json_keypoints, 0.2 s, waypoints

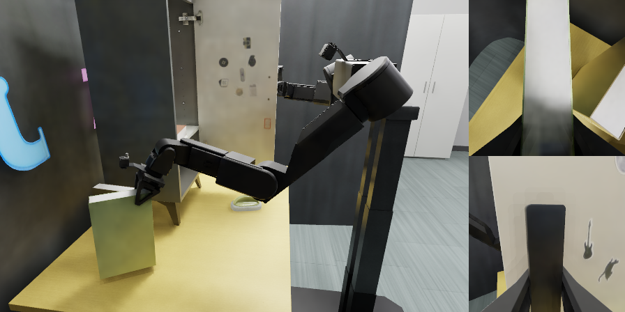R 280 -400 524, 44 88 16, 90 -45 0, 29. L 641 230 269, 49 27 -83, 52 -85 3, 38. Camera 242 985 698, 13 -93 -34, -99 -14 0
{"right": {"points": [227.7, -506.3, 504.5, 258.5, -389.3, 524.0, 302.5, -411.2, 524.0]}, "left": {"points": [581.9, 197.8, 368.4, 655.9, 205.1, 269.8, 625.7, 254.8, 268.0]}}

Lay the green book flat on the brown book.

{"right": {"points": [224.7, -502.9, 503.3, 255.4, -386.6, 523.0, 294.1, -404.6, 523.0]}, "left": {"points": [582.7, 197.1, 373.6, 656.4, 206.4, 275.8, 629.2, 251.5, 273.8]}}
